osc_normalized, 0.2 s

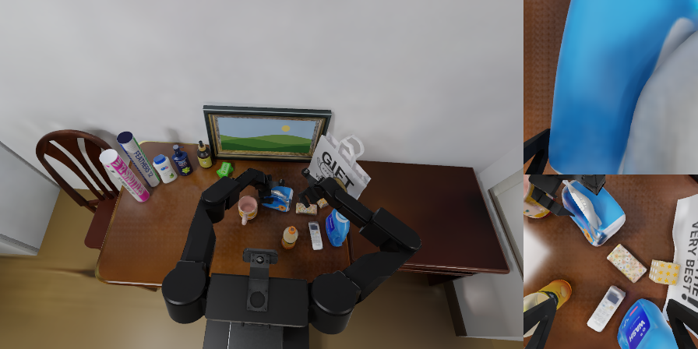R 455 -196 262, 26 22 -94, 64 -77 0, 99. L 548 -25 54, 4 -35 -94, -99 -11 0, 99. Camera -87 -4 1350, 50 2 -87, 6 -100 1

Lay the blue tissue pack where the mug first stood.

[0.000, 0.000, 0.000, 0.000, 0.000, 0.000, -0.99, 0.000, 0.002, -0.002, 0.000, 0.000, 0.000, -0.94]
